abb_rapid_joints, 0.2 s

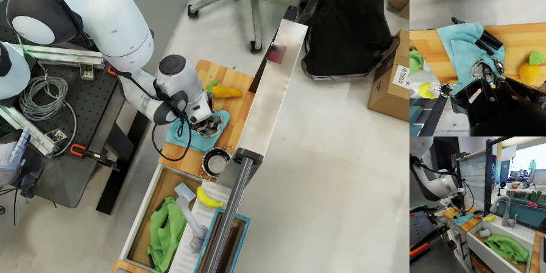R joints 21 56 -14 -111 -54 187 71, 581 138 31, 30 -3 -95, 1 100 -3, 17. Camera 704 -201 1215, -9 23 -97, 93 38 0
MoveAbsJ [21.3,55.9,-13.9,-111.4,-54.2,186.8,70.7], vmax, fine, tool0;
g_MoveTo 17.3;

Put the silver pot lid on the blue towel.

MoveAbsJ [21.2,55.5,-13.8,-111.8,-54.2,186.7,70.3], vmax, fine, tool0;
g_MoveTo 0.0;
